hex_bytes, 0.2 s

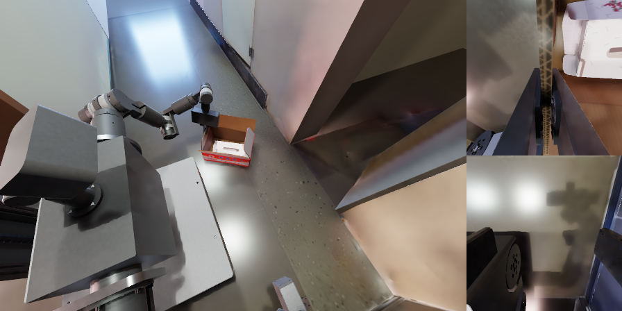R 163 713 -142, 0 100 0, 37 0 -93, 86. L -183 866 676, -13 98 -15, 97 10 -20, 4. Camera 1072, -1 87 50, 100 1 0

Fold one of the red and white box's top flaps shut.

8008008008008008000008378657F084E82799FFFF
